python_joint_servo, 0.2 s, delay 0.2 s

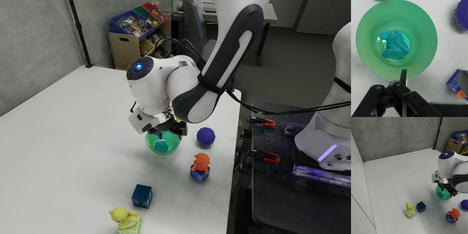R joints 24 30 -8 -123 -19 140 -64, 504 99 151, -9 -32 -94, -99 -10 13, 72. Camera 347 554 663, 22 -73 -65, -96 -29 0
arm.servo_j([0.426, 0.515, -0.137, -2.152, -0.330, 2.441, -1.109])
arm.gripper.move(0.072)

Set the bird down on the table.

arm.servo_j([-0.155, 0.598, 0.210, -2.219, -0.043, 2.866, -1.839])
arm.gripper.move(0.073)
